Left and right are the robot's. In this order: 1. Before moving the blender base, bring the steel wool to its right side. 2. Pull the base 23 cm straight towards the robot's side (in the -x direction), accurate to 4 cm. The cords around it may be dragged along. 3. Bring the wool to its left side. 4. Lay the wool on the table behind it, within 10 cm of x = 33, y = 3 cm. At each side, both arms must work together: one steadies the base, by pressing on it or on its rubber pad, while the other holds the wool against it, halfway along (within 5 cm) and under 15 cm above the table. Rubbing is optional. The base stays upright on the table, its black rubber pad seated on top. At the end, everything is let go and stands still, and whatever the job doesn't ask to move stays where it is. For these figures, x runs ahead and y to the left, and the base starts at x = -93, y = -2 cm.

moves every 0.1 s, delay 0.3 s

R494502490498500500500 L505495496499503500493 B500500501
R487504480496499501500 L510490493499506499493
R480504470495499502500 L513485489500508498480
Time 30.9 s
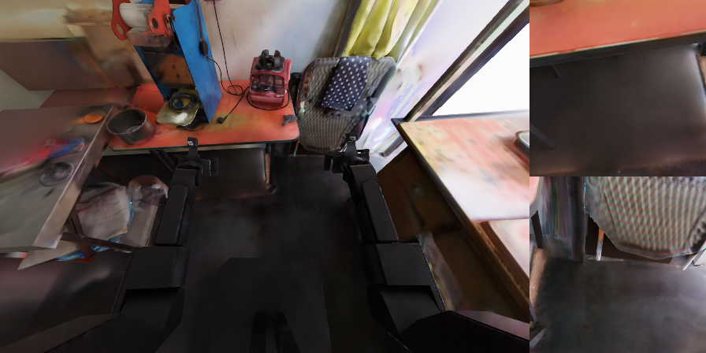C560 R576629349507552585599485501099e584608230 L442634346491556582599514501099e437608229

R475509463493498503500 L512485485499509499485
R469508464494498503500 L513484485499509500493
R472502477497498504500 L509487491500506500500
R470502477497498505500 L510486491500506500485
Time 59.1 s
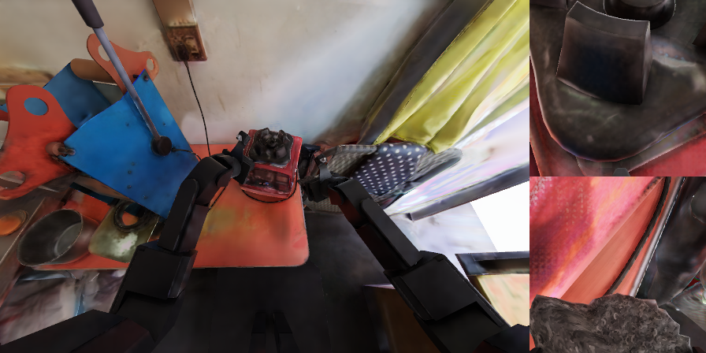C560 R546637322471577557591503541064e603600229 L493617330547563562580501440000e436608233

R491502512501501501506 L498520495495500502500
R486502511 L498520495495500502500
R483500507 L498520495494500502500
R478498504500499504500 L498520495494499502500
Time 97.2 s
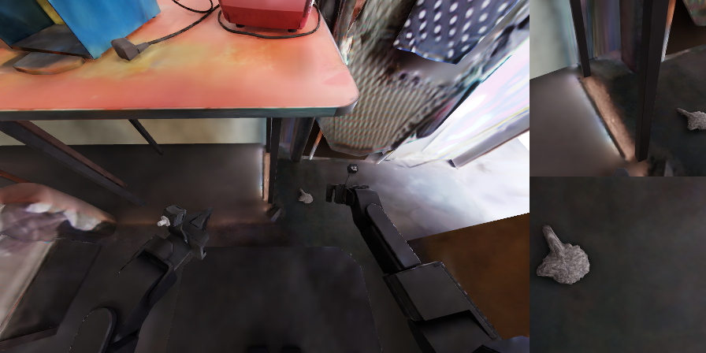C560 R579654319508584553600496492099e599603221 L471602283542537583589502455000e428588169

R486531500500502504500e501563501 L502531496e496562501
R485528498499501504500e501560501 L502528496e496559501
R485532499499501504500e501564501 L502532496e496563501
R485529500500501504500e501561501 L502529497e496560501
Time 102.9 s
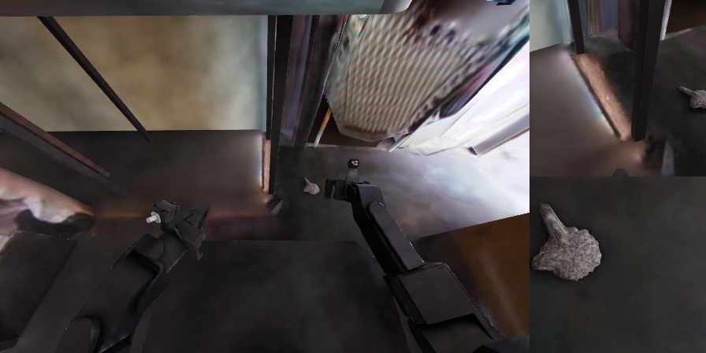C560 R575646320505584554600499491099e599603221 L472594282542537583589500455000e428588169

R499504499e499505500 L500505499e500504499
R499504499e499505500 L500505499e500504499
R499504499 L500505499
R499503499 L500505499
R498502500 L500504499
R498502500 L500503499
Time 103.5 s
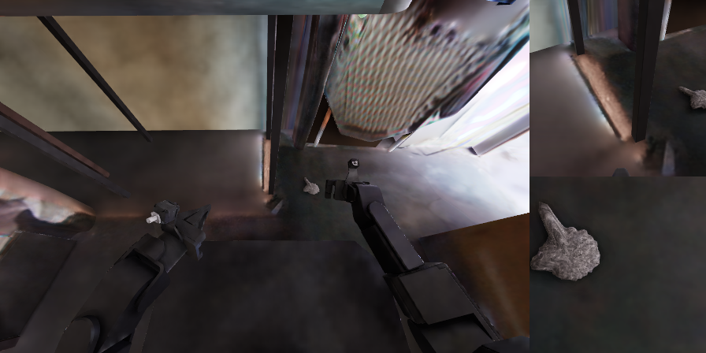C560 R576647320505584554600499491099e599603221 L472594282542537583589500455000e428588169

R498501500 L500502500
L500502500
R498501500
R498501500
hold
R498501500
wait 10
R496505502499502500500
R494510505499504501500
R489519509499505501500
R489521515499507500500
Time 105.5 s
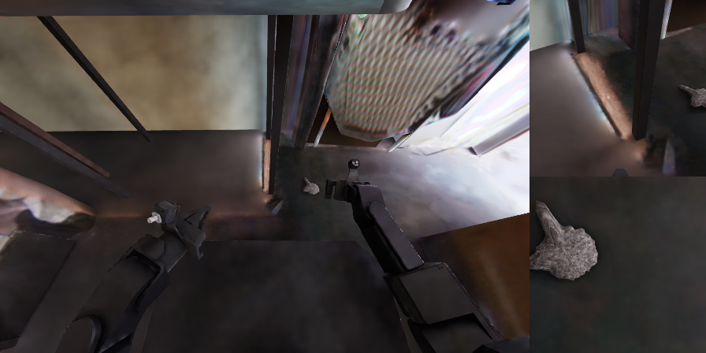C560 R576647319506585553600499490099e599603221 L472595282542537583589500455000e428588169

R487523516499507500500
R486524515498507500500
R487525513497507499500
R486524515498506499500
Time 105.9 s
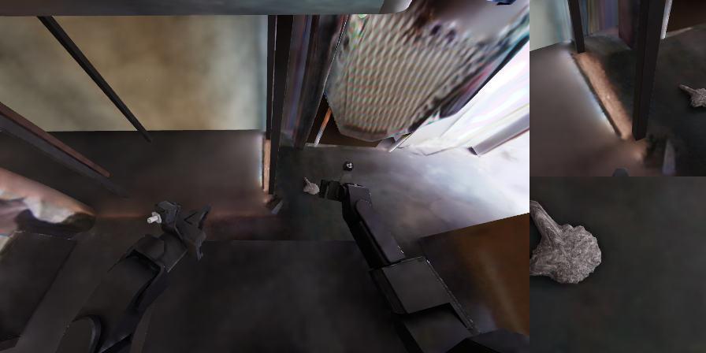C560 R573654322509585551598501481099e592606225 L472595282542537583589500455000e428588169

R485524515498506500500
R486525514498507500500
R488523513498507500500
R490519512498506500500
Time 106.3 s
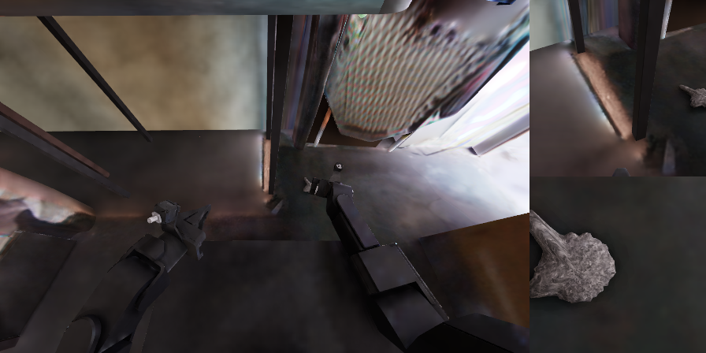C560 R569664327514587548595501470099e582608232 L472595282542537583589500455000e428588169

R496510508499503500500
R499503504
R502500503
R502499503
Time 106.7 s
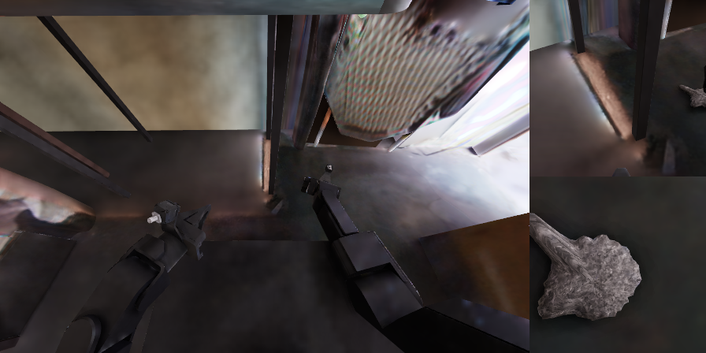C560 R564672330518588545593500462099e574609238 L472595282542537583589500455000e428588169

R502499503
R502499503
R502499503
R502499503
R502499503
R502499502
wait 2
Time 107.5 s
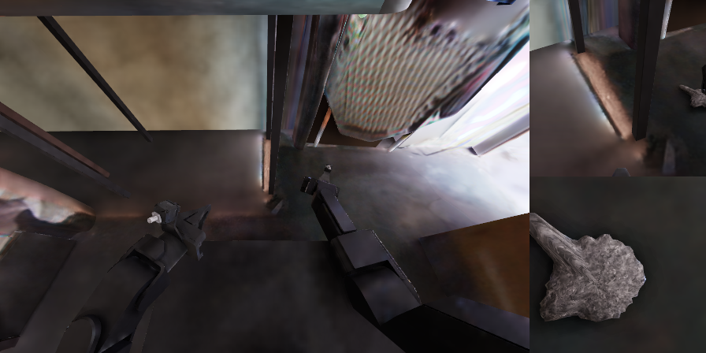C560 R564672331518588544592500462099e573609239 L472595282542537583589500455000e428588169

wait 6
Re514497507
Re526493515
R508498503501496495500e535489520
R519498503500499496500e539485523
R511499501e536483526
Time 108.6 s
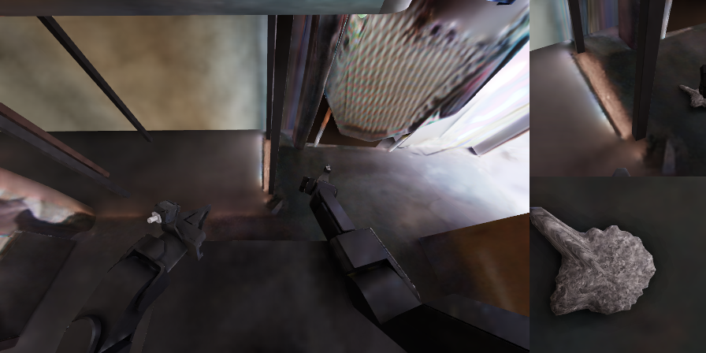C560 R560673330516589544592503460099e575608241 L472595282542537583589500455000e428588169

Re531482528
R499502496e529480530
R506504494
R511504494498501497500
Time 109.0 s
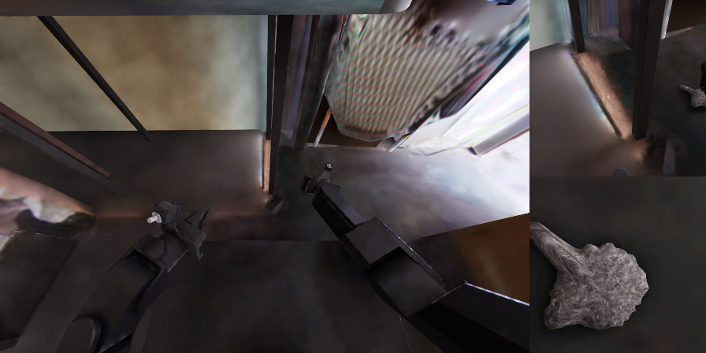C560 R563672332517587545592502462099e585604248 L472595282542537583589500455000e428588169

R506506492498503500500
R501505493
R501504496
R500503498
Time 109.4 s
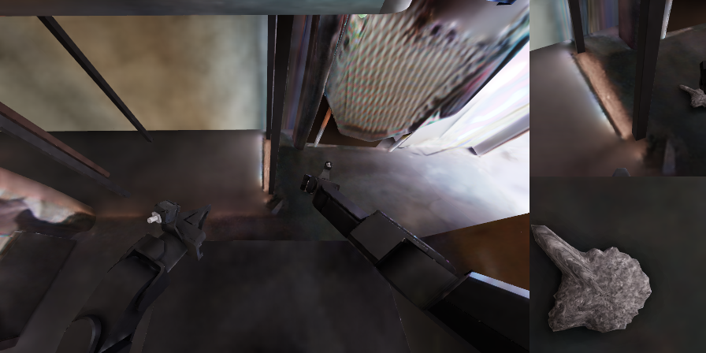C560 R563671333518587546593500463099e590600253 L472595282542537583589500455000e428588169

R499502499
R500502498
R501503498
R500502499
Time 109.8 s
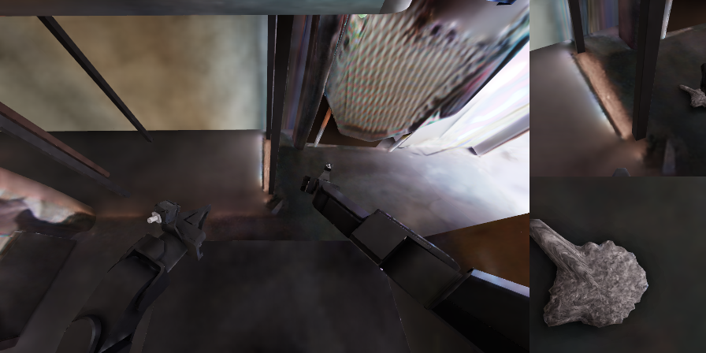C560 R564672332518587545593500462099e591599254 L472595282542537583589500455000e428588169

hold
hold
hold
hold
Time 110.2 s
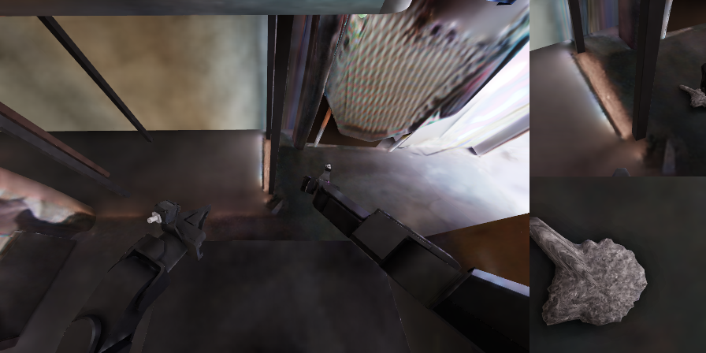C560 R564672331518588545592500462099e592599255 L472595282542537583589500455000e428588169

R499504501
R498508503500501499500
R497514505500502499500
R492521506499503500500
R484524505499503501500
R472524506499503503500
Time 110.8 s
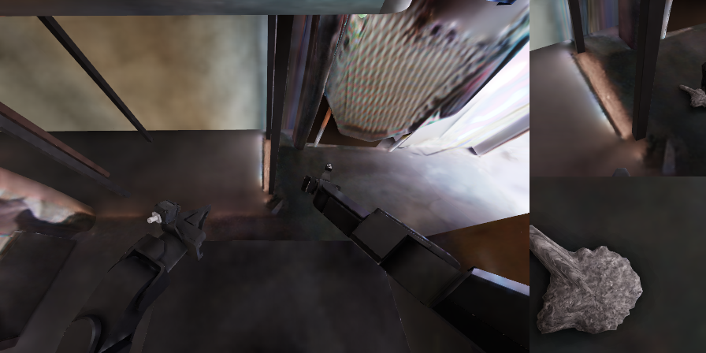C560 R566673333520587546592499461099e591599255 L472595282542537583589500455000e428588169

R468523505498502504500
R473521505498502504500
R478515502498502503500
R480513501498501503500
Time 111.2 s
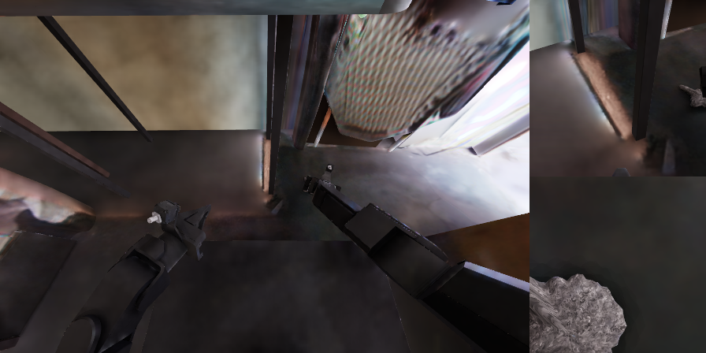C560 R569679336525585546591497458099e587599259 L472595282542537583589500455000e428588169

R476513502499500504500
R476512503499500504500
R474509501498500504500
R474508500498500504500
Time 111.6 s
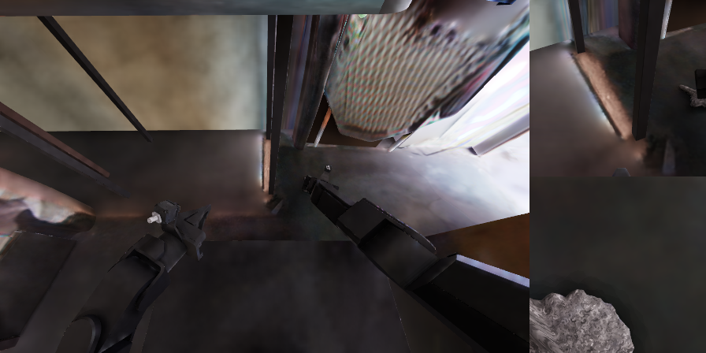C560 R570683339526585546590496456099e583598263 L472595282542537583589500455000e428588169

R473509501499500504500
R473510502499499504500
R473511502499499504500
R473508500499500504500
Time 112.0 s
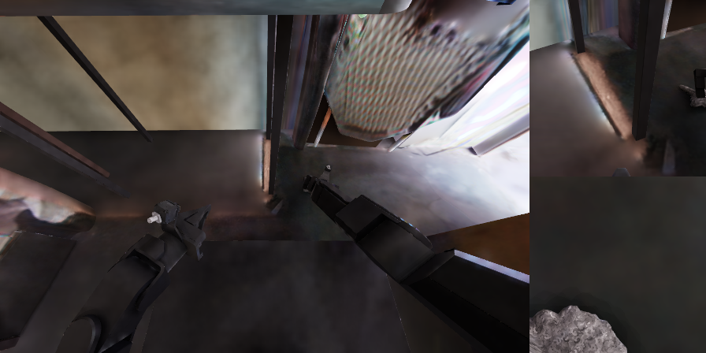C560 R571685340526585545590496456099e581598265 L472595282542537583589500455000e428588169

R472507497498500504500
R470506497498499504500
R470505497499499504500
R469504498499499504500
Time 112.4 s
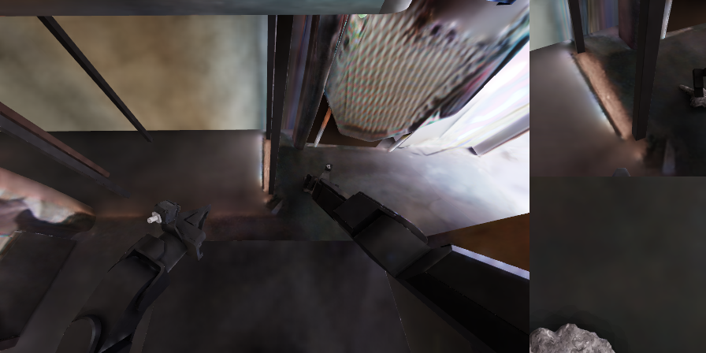C560 R572687342527585546589496456099e580597267 L472595282542537583589500455000e428588169

R468504498499499504500
R475504499499499503500
R490502499
R502501499
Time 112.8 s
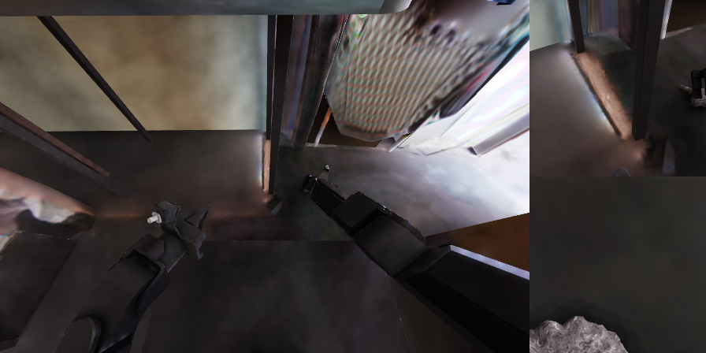C560 R569687341525586545590497456099e578597267 L472595282542537583589500455000e428588169

R503501500
R503501500
R503501500
R502501500
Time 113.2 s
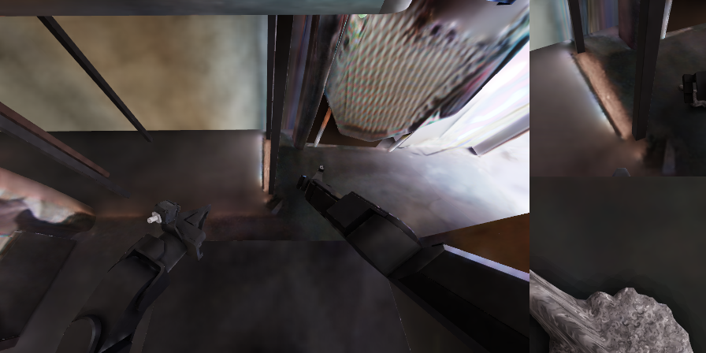C560 R564688341523587544590499456099e575597268 L472595282542537583589500455000e428588169

R502501500
hold
R501503500
R501504500
R500506499
R496506499
R494506499
R489505499
R487504499
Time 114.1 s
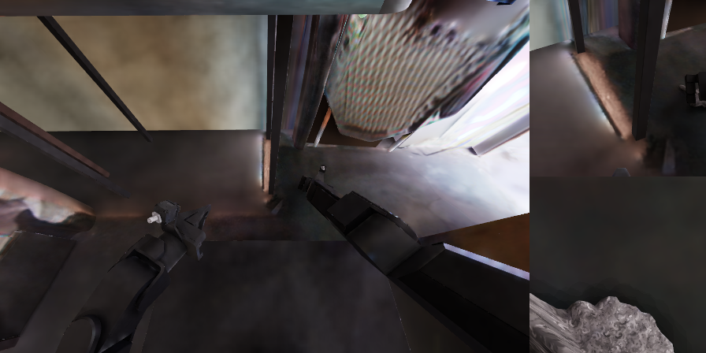C560 R567689341524586545590497456099e575597268 L472595282542537583589500455000e428588169

R487504499
R489504500
R489504500
R489504500
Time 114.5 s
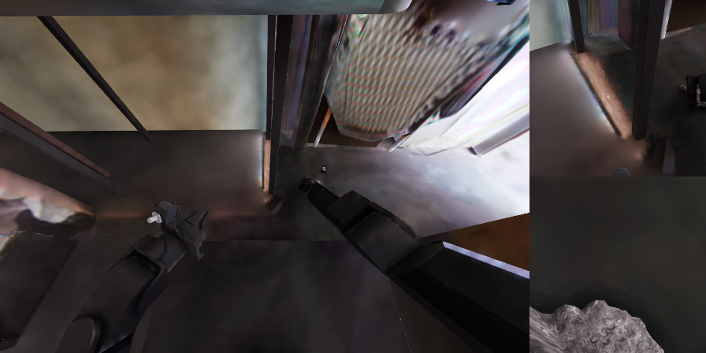C560 R567690341525586544590497456099e575596269 L472595282542537583589500455000e428588169

R488505499
R488505499
R489505499
R489504499
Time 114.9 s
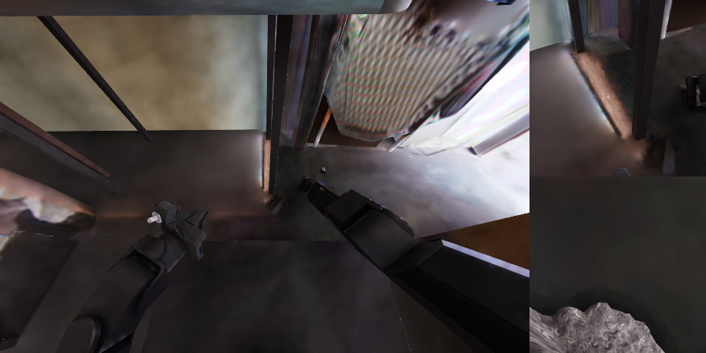C560 R567691341525586544590497456099e574596270 L472595282542537583589500455000e428588169

R500500500500500500500
hold
hold
hold
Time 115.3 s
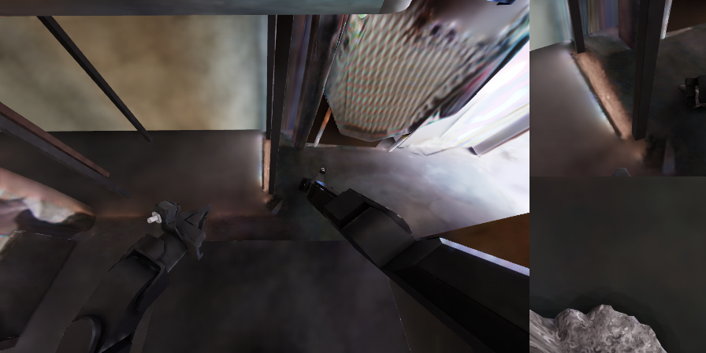C560 R567692341525586544590497456099e573596271 L472595282542537583589500455000e428588169

R498499500
R497498500501499502500
R495499499
R495501496501500501500
R501506490
R499508489
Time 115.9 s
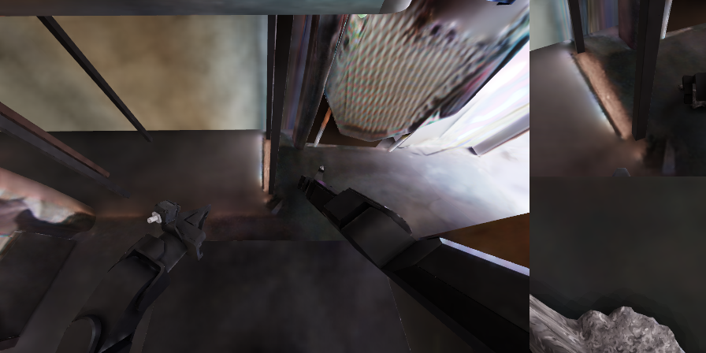C560 R564690343523586546590499456099e573596271 L472595282542537583589500455000e428588169

R499508491
R501508492
R501509492
R501510491
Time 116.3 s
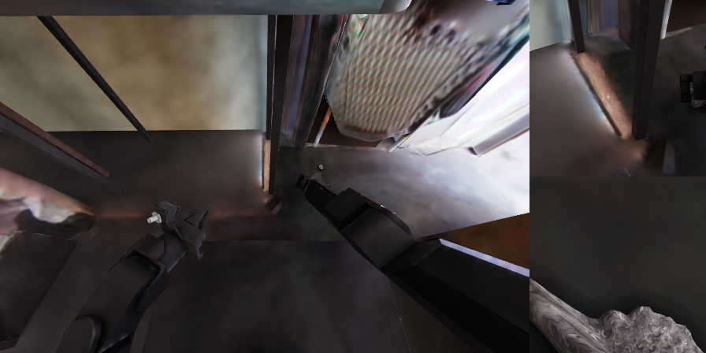C560 R563689344523586547590500456099e573596271 L472595282542537583589500455000e428588169

R500510492
R497510490497500501500
R496510489497500501500
R494507492
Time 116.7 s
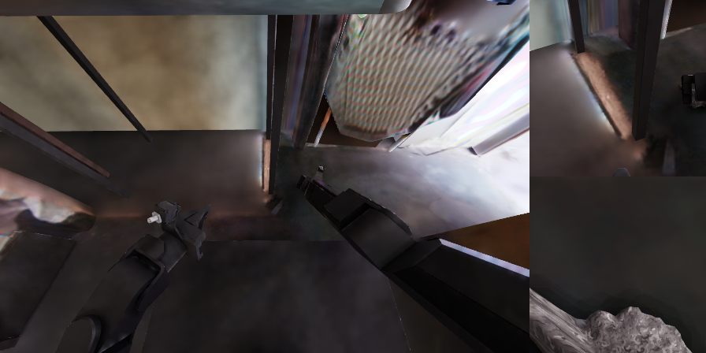C560 R565690343523585547590499456099e573596271 L472595282542537583589500455000e428588169

R495507492
R495506494
R495505494
R495506493
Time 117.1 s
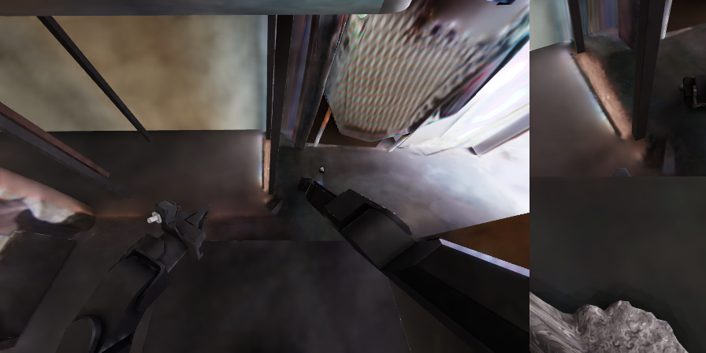C560 R565692342523586545590499456099e573596271 L472595282542537583589500455000e428588169

R494505494
R495505494
R495505495
R495505495
R495505495
R496504496
R499502498
R500502498
R500502498
R500502498
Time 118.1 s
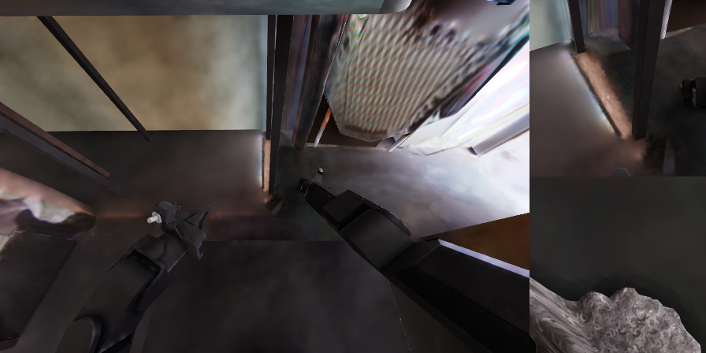C560 R564692341523586545590499456099e572596270 L472595282542537583589500455000e428588169

R500502499
R500502499
R500502498
R500502499
R500502499
R500502499
R500502498500500501500
R500502499500500501495
R500502499500500501495
R501501498500500501495
R502501498500500500495
R502502498500500500495
R503502499500500500495
R503501499500500500495
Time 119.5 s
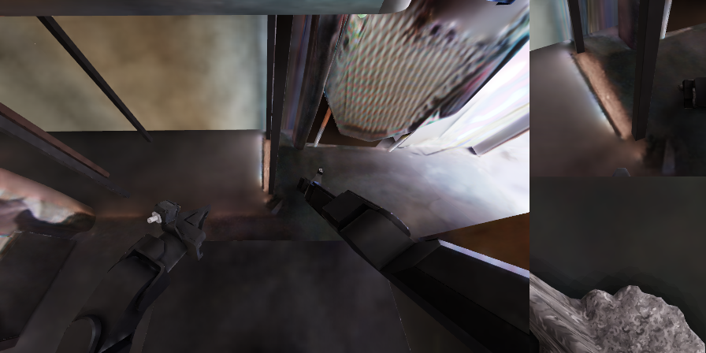C560 R564692341522587545590500456093e572596270 L472595282542537583589500455000e428588169

R503501499499500500495
R503501499500500500495
R503501500500500500495
R503501500500500500495
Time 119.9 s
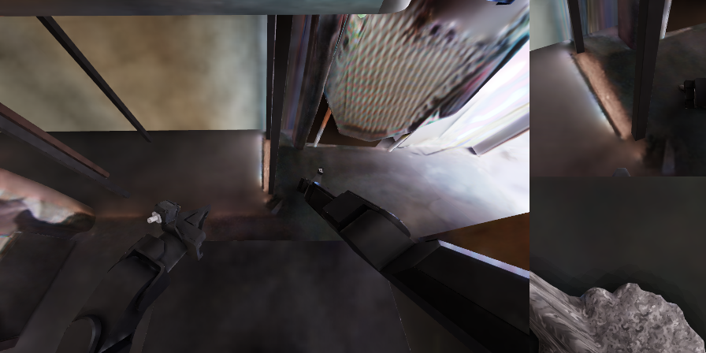C560 R563692341522587545590500456088e572596270 L472595282542537583589500455000e428588169

R503501500500500500495
R503501500500500500495
R503501500500500500495
R503501500500500500495
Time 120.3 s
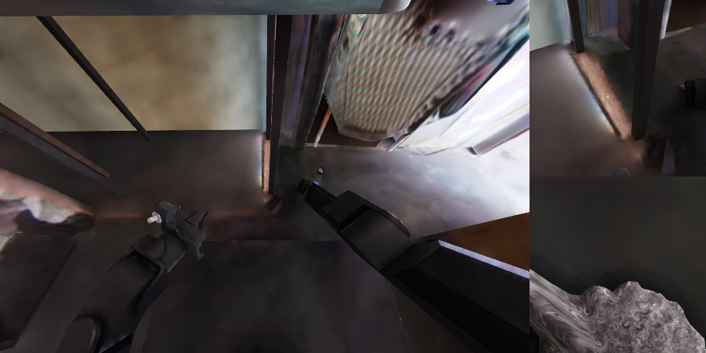C560 R563692340522587545590500456083e572596270 L472595282542537583589500455000e428588169

R503499500500500500495
R504499500500500500495
R505500500500500500495
R506500501501500500495
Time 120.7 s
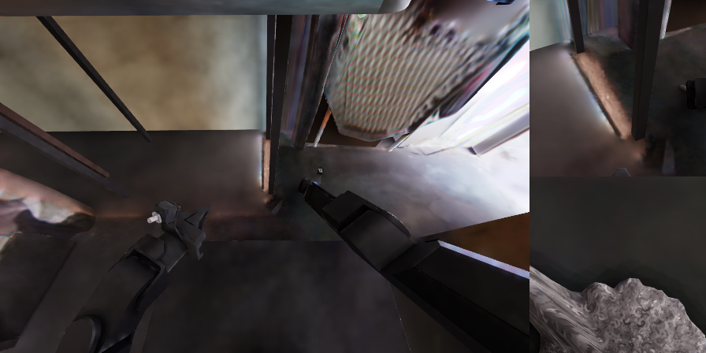C560 R563692340522587544590500456077e572597270 L472595282542537583589500455000e428588169

R506500501501500500495
R506500501501500500495
R506500501500500500495
R506500501500500500495
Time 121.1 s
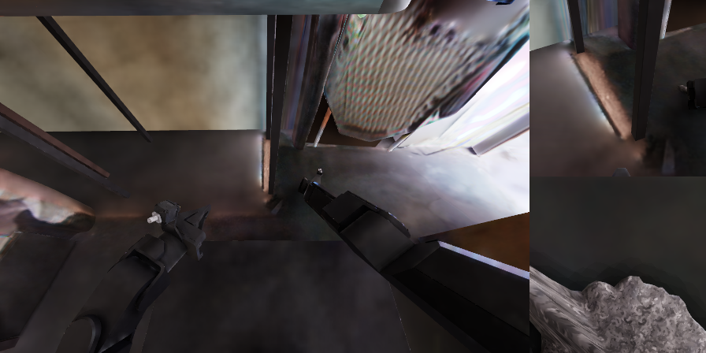C560 R563692340522587544590500456072e572597270 L472595282542537583589500455000e428588169

R506500501501500500495
R506500501501500500495
R506500501500500500495e502499502
R506500501500500500495e502499502
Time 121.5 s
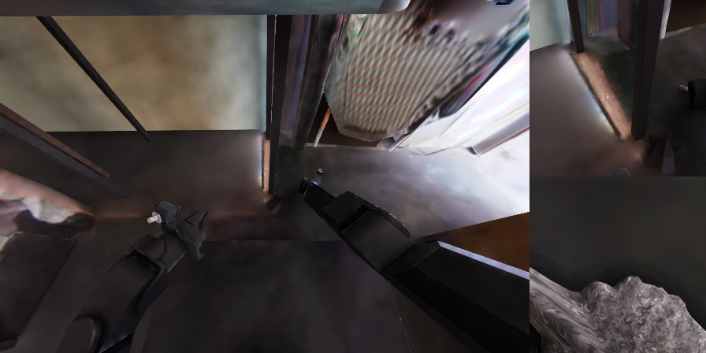C560 R563692340522587544590500456067e572597270 L472595282542537583589500455000e428588169

R506500501500499500495
R506500502500499500507
R506500501
R507500501
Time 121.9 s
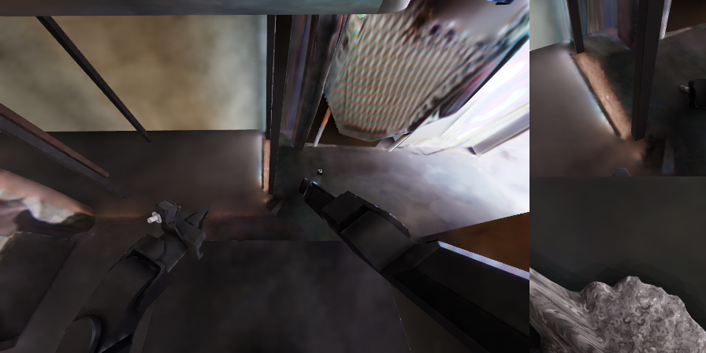C560 R563692340522587544589500455066e572597270 L472595282542537583589500455000e428588169

R506500501
R506500501
R507500501
R507500501
R507500502
R507497502
R507495501
R508490502
R514486505502500497500
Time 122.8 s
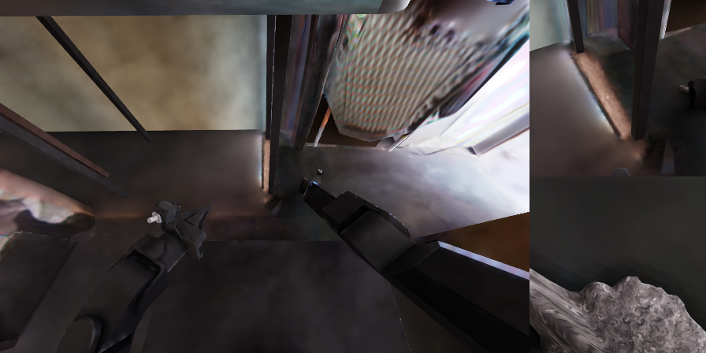C560 R562692340522587544589500455066e572597269 L472595282542537583589500455000e428588169

R521482509504500496500
R528479513504500495500
R531483514504500495500
R529488514504500495500
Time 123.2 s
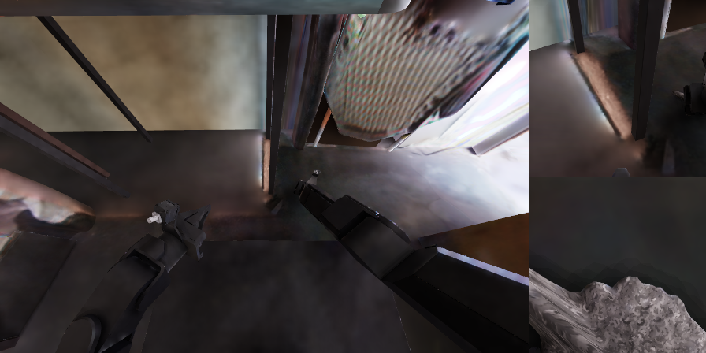C560 R556691337518589542590503456066e572599267 L472595282542537583589500455000e428588169

R527491511503501495500
R527492510503501495500
R527492510503500495500
R526492510503500496500
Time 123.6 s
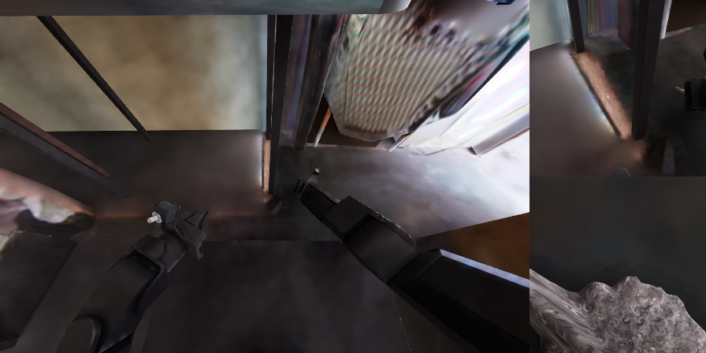C560 R556689337518588543590503456066e575599265 L472595282542537583589500455000e428588169

R523494508502501496500
R513496506
R503496506
R501498504
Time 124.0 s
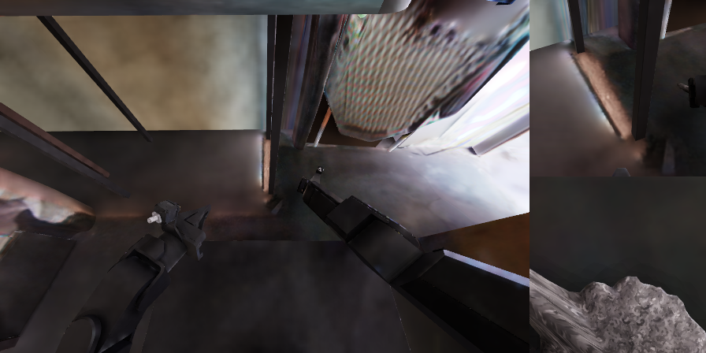C560 R561688338521587544590501456066e576599265 L472595282542537583589500455000e428588169

R501498504
R501498504
R501498504
R501498504
R501499503
R501500502
hold
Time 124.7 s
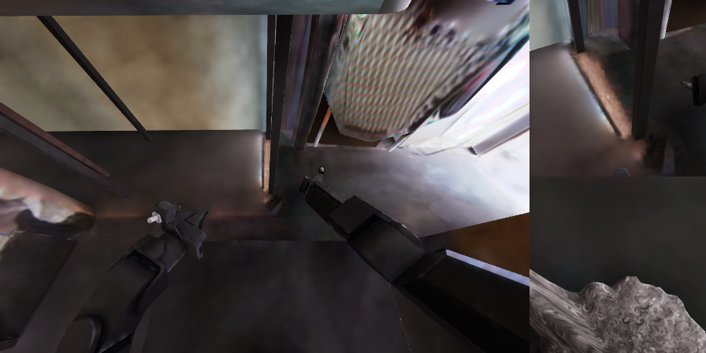C560 R563687339522587545590500456066e577598265 L472595282542537583589500455000e428588169

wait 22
R501494499500499500500
R502488499
R504477500503496500500
R505473495503495500500
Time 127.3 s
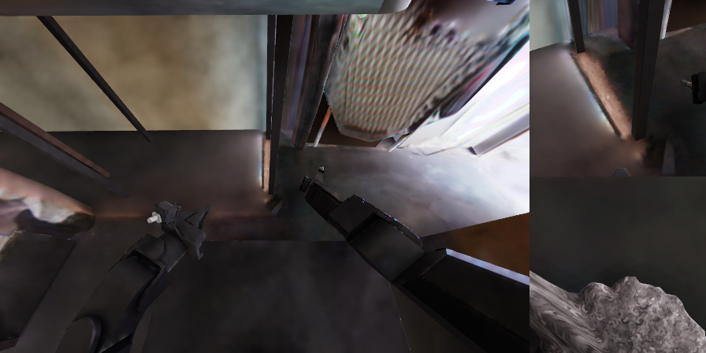C560 R563687339522587544590500456065e578598265 L472595282542537583589500455000e428588169

R504473489502495500500
R502473489502495500500
R499469492503494501500
R500468491503494501500
